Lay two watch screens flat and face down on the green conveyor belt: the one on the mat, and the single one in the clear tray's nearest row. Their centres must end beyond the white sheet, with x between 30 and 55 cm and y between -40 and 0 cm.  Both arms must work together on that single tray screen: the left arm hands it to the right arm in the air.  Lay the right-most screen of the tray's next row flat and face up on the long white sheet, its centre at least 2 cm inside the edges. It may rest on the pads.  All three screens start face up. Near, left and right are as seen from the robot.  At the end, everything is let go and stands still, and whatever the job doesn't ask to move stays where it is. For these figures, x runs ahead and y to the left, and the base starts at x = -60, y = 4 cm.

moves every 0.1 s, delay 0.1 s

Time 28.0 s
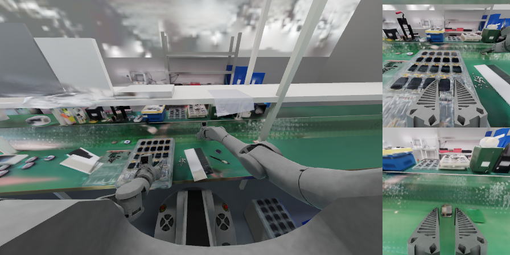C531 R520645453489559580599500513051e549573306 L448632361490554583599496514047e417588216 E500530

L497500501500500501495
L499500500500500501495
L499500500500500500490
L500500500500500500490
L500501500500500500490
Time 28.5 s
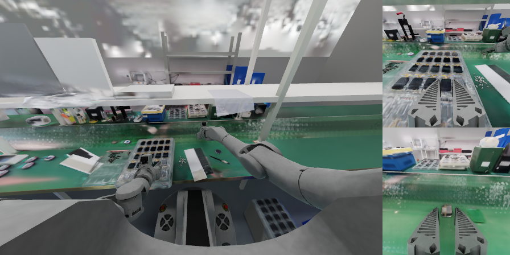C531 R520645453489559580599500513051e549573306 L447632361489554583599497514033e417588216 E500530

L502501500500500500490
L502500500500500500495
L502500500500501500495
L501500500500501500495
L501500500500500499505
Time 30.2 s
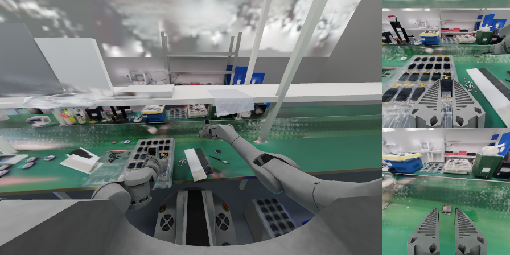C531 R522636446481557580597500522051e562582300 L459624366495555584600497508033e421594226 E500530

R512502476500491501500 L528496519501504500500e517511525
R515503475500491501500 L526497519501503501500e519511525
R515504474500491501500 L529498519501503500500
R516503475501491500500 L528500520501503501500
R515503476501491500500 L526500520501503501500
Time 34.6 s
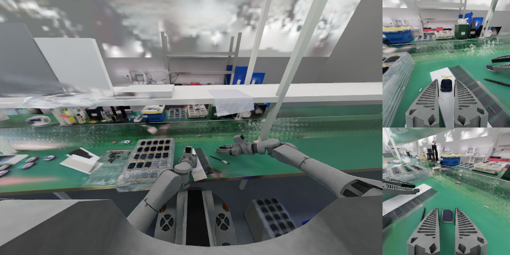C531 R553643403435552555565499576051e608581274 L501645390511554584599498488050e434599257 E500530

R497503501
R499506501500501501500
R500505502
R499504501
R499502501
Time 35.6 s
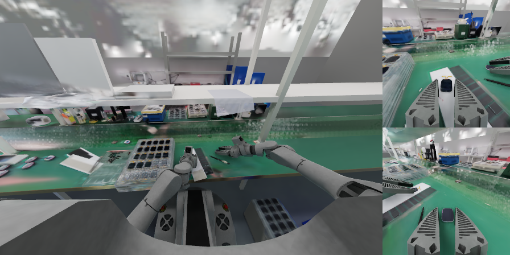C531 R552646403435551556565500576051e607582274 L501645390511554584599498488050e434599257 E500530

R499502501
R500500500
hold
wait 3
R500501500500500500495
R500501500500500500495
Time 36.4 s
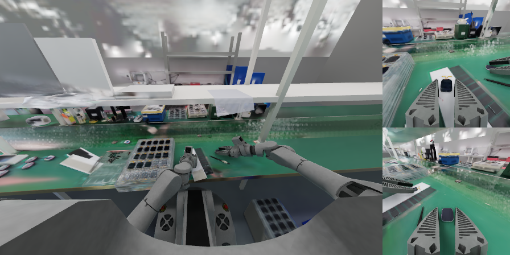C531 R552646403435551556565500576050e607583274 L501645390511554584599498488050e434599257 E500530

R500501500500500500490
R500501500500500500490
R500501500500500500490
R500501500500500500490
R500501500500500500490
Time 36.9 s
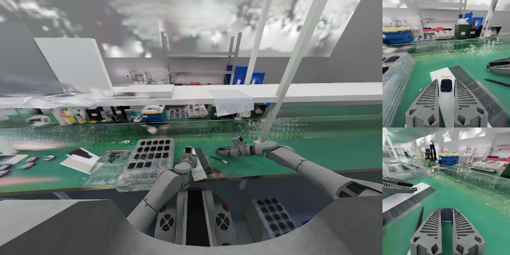C531 R552646403435551556565500576033e607583273 L501645390511554584599498488050e434599257 E500530

R500501500500500500490
R500501500500500500495
R500492500500500500495 L500492500
R500484500500500500495 L500485500
R498475505498502504505 L499480503499500496500
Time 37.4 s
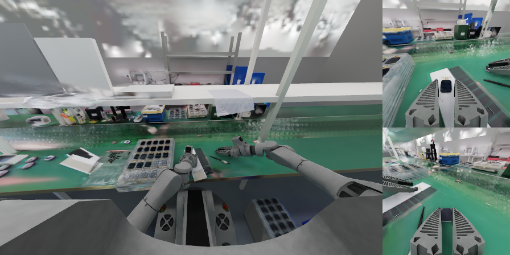C531 R551644402435552556565500576033e607582274 L501642390511553584599499488050e434599257 E500530

R495472508497504509500 L500477505499499492500
R490473511495506513500 L501479507499499487500
R486475513494508516500 L503483507498500483500
R485478515493508517500 L501486508498499482500
R486480515493508517500 L502486509498499482500
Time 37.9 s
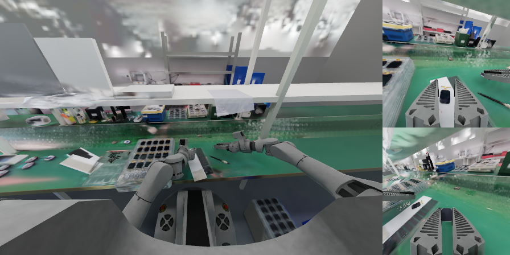C531 R547635406431544557570520569033e606583275 L501633394521551583597479489050e434599256 E500530

R486479515493508517500 L502488509498499481500
R487480515493508517500 L501489508498499481500
R487481515493508517500 L501490508497499482500
R486481515493508517500 L501490509497499482500
R486481515493508517500 L502489510498499481500
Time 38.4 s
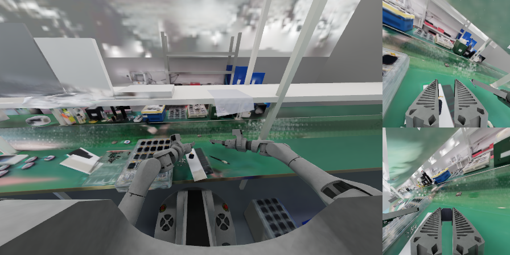C531 R539627412428530563567552552033e598586278 L500625400536544582584446492050e435600254 E500530

R486482514493508517500 L501488510498499481500
R486483513493508517500 L501488511498499481500
R486486512492508518500 L501488511498499482500
R486487511492508518500 L501488511498498482500e513502502
R485486511492508517500 L501487512499498481500e514502503
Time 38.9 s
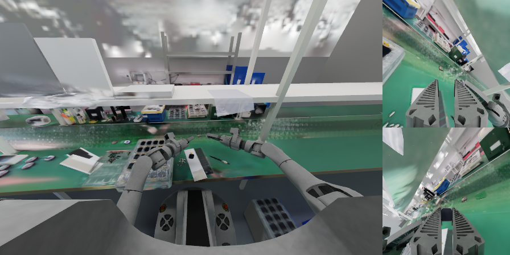C531 R532619419430518570554577535033e588590280 L500619405546532582562422496050e438601254 E500530

R485486511492507517500 L503487511499499480500
R484485511493507518500e470508501 L501487511498499481500
R485486512493508518500e468508500 L501487512498499482500
R480487510492507518500 L503487512498500481500
R482486510492507518500 L503487513498500481500
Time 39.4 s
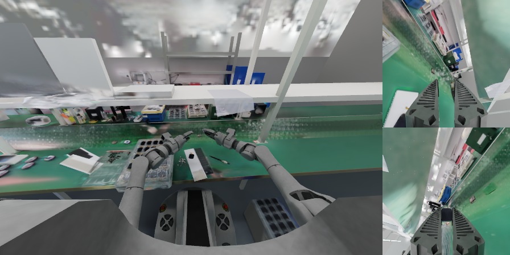C531 R525613424437509577532593516033e575594279 L500613411553518583533406499050e443601258 E500530

R483483511493508518500 L503487514499499481500
R482484512493508517500 L504486515499499481500
R483484512493508517500 L502487516498499482500
R490488508496505511500 L502490510499499489500e497498509
R491493504498503506500 L506493509500500494500e494497509
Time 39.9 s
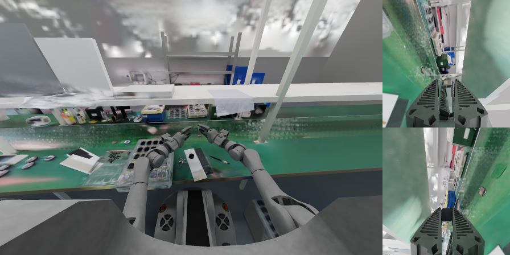C531 R515608429444503583508600502033e561595278 L502607418555503583505400501050e446600263 E500530

R492494505499503504500 L503499511500500497500
R490494504499503504500 L504497512500500497500
R491495503499502503500 L505495510500500497500
R492496502 L505495508500500497500
R494496502500501502500 L504496506
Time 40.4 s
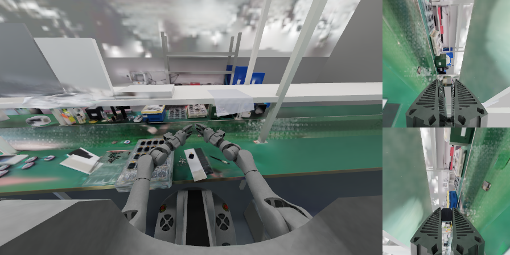C531 R511606430447502584503600500033e556595277 L503607423555502583501400502050e445599268 E500530

R494497502 L504496506500500497500
R494497502499501502500 L504497506e494498506
R495498502 L504497506e493498506
R496497502500501502500 L499499505500499499500
R499497502 L499497503
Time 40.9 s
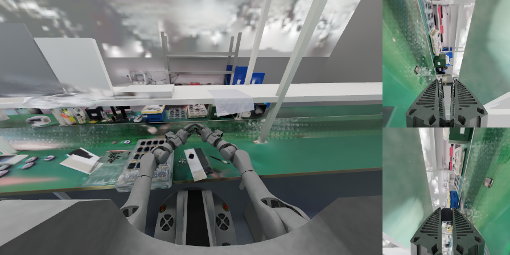C531 R508605430447501585501600499033e554595277 L505607425555501584499400502050e444598271 E500530

R500499501 L501497501
L501497500
L501498500
L501498500
L501498500
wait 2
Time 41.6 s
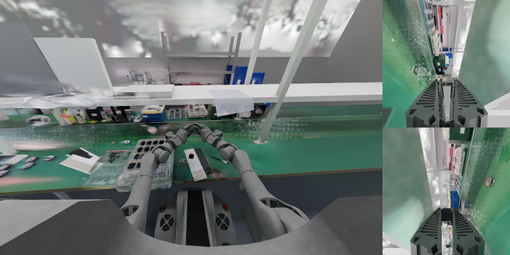C531 R508605431448501585500600499033e553595277 L505606426555500584498400502050e444598271 E500530

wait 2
L500500500500500499495
L500500500500500499495
L500500500500500500490
L499500500500500500490
L499500500500500500490
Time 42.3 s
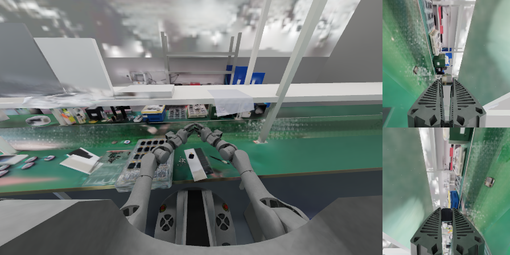C531 R508605431448501585500600499033e553595277 L505606425555500584497400502035e444598271 E500530

L499500500500500500490
L500501500500500500490
L500501500500500500495
R500499500500500500522 L500500500500500500495
R500499500500500500522 L500500500500500500495
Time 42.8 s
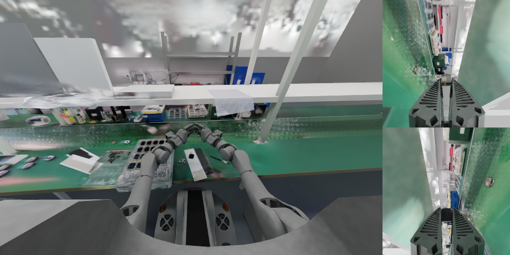C531 R508605431448501585500600499037e553595277 L505606425555500584497400502033e444598271 E500530

R500499500500500500513 L500500500500500500505
hold
R501501499 L497501497500500502500
R502501498 L494502493500500503500
R502500498 L494508495500501508500
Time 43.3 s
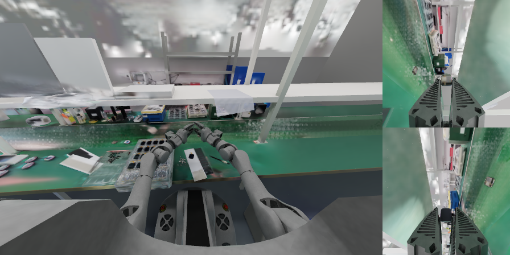C531 R508605430448501585500600499053e553595276 L504605425555500584498400501034e444598271 E500530

R503500497 L496512500500502512500e486497503
R503501497 L498512504500502516500
R504501497 L494511508501502518500
R504500498 L494510510502502518500
R504500498 L496511510502502519500
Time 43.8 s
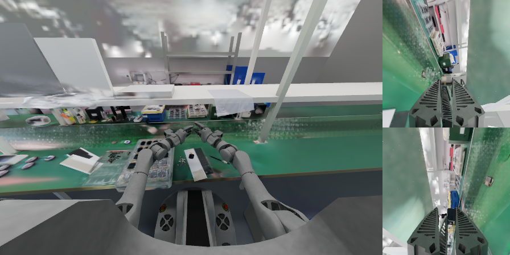C531 R508605429448501585500600499053e554596275 L502611426556513582522402501034e438596273 E500530

R504501497 L497511509501503519500
R505501497 L495509510501503519500
R505501498 L496510510502502520500
R504500498 L496510510502502519500
R504500497 L495509511502502519500
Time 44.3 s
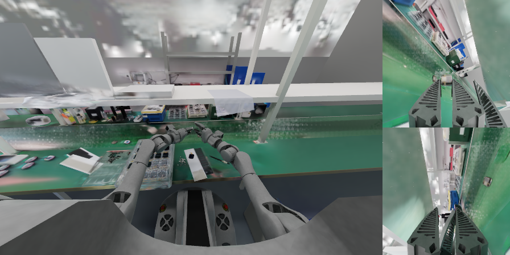C531 R509605428448501585500600499053e554596274 L501618431551531580556417497034e433591282 E500530

R505500497 L495510511501502519500
R506501496 L496511510501503519500
R506501495 L496511511501503519500
R506501495 L495511511501502519500
R506501495 L495511511502502519500
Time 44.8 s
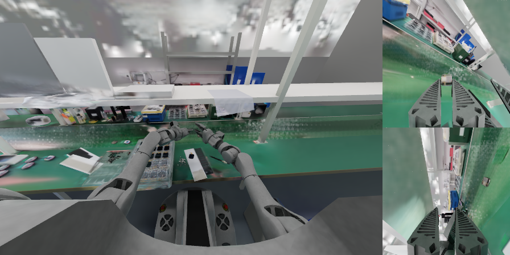C531 R510605426448501585500600499053e555597272 L499624436542546578580440493034e432585291 E500530

R506500495 L495511511502502519500
R506501495 L494511511501502519500
R506501495 L495512511501502519500
R506501495 L494512512501502519500
R506500495 L495513512501502519500
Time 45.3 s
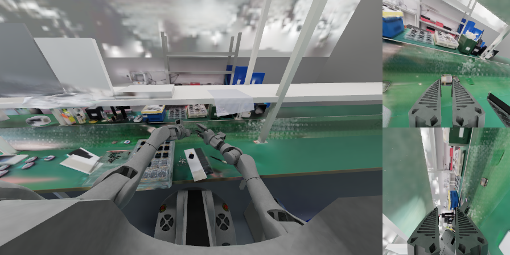C531 R512605423448501585500600499053e555598269 L497632440527557578595471488034e434578300 E500530

R506500494 L496513513502503519500
R505501495 L497516511501502515500
R505501496 L497514511501501510500
R505501497 L499512509501501508500
R504501498 L499509506501501506500
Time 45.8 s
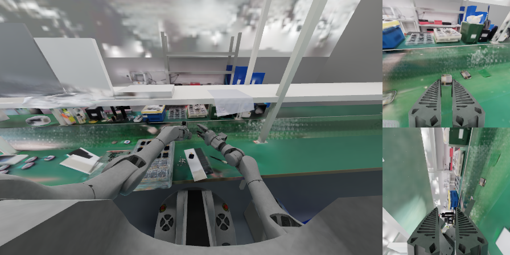C531 R513605421448501585500600499053e556599267 L495641445515561577599495485034e439572307 E500530

R504500498 L500507504
R505499497 L500507503
R505500497 L501506503
R504501497 L501505502
R504501498 L501504502
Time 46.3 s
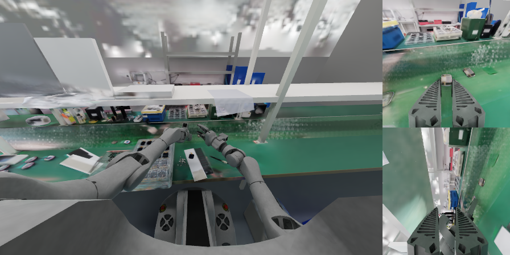C531 R514605420448501585500600499053e556599266 L495644446514562578599497485034e442570309 E500530

R505501497 L501503501
R506500496 L501502501
R505500496 L501502501
R504501497 L501501501
R503501499
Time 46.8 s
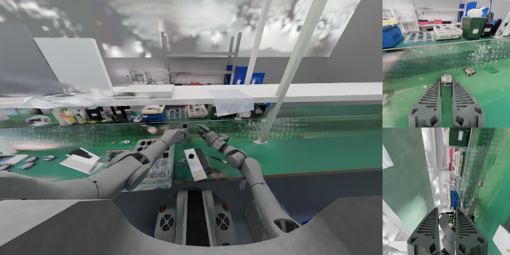C531 R515605418448501585500600499053e557600264 L495646446514562578599497485034e442570309 E500530

R503500500
R503500500
R503500500
hold
hold
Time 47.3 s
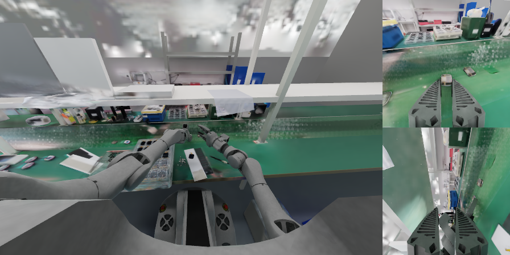C531 R516605418448501585500600499053e557600264 L495646446514561578599497484034e442570309 E500530

hold
L500500500500500500525
L500500500500500500525
L500493500500500500515
L500486499
L497480495
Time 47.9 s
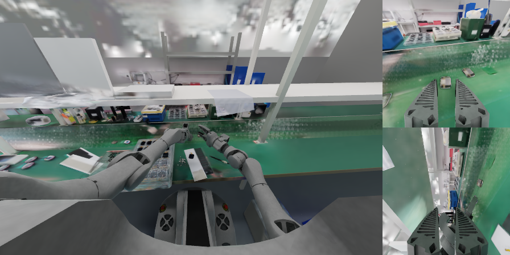C531 R516605418448501585500600499053e557600264 L496643447514561578599498484057e442570309 E500530

L496477490
L496472485
L496468482
L497482487
L498498494
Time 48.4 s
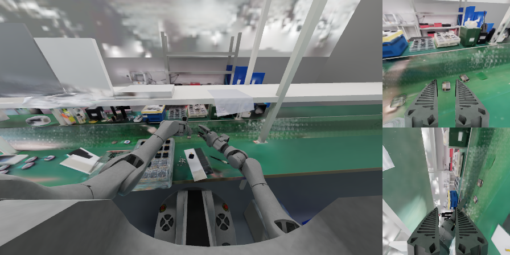C531 R516605418448501585500600499053e557600264 L495628442514560578599498484057e437572306 E500530

L498505497
L499504498
L499504498
L499504498
L499503498
L499502499
hold
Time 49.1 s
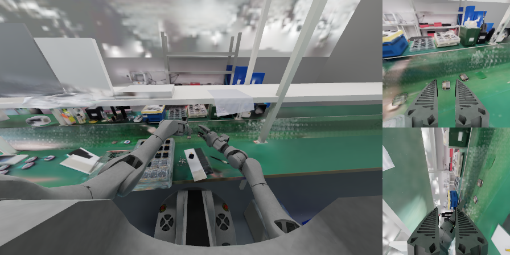C531 R516605418448501585500600499053e557600264 L494628441514561578599498484057e436573306 E500530

hold
hold
hold
hold
hold
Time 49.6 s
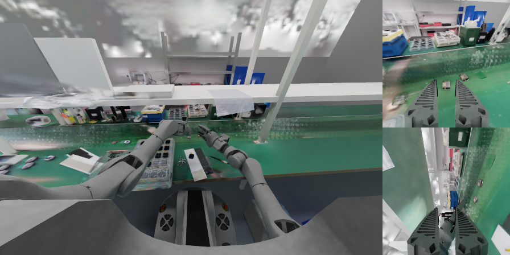C531 R516605418448501585500600499053e557600264 L494628441514561578599498484057e436573306 E500530

hold
hold
hold
hold
hold
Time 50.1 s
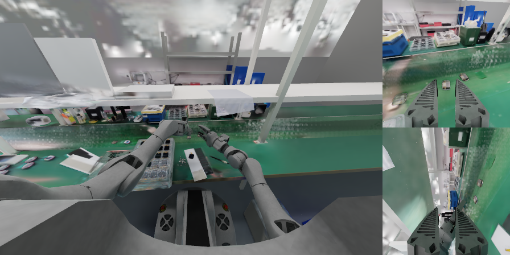C531 R516605418448501585500600499053e557600264 L494628441514561578599498484057e436573306 E500530

hold
hold
hold
hold
hold
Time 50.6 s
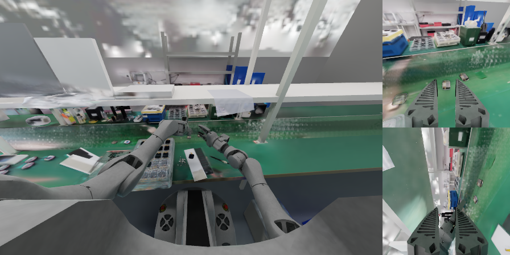C531 R516605418448501585500600499053e557600264 L494628441514561578599498484057e436573306 E500530

done
